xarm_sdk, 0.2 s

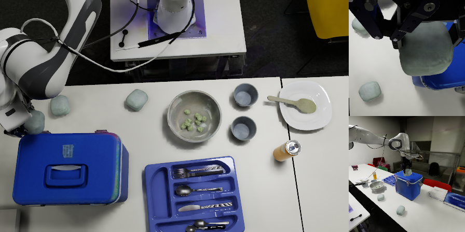R 546 -429 378, 5 -9 -99, 99 -10 6, 65. Camera 789 0 1248, -28 0 -96, 1 100 -1
arm.set_servo_cartesian([545.9, -429.0, 378.1, 176.4, 4.6, 84.0])
arm.set_gripper_position(628)

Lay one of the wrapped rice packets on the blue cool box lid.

arm.set_servo_cartesian([599.0, -436.1, 367.3, 175.1, 3.3, 88.3])
arm.set_gripper_position(242)
